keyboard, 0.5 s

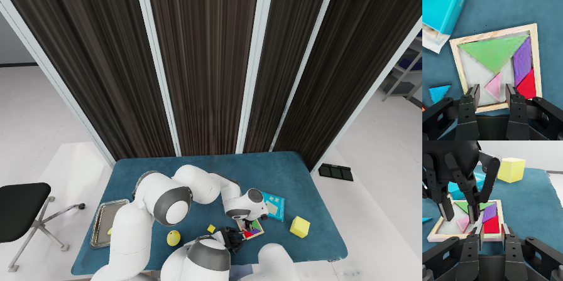R 161 1065 292, 88 35 32, 34 0 -94, 26. L 186 1059 359, 0 100 -1, 18 -1 -98, 37. Camera 1090, -1 72 69, 100 1 0

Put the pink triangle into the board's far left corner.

R> x1 L> f4
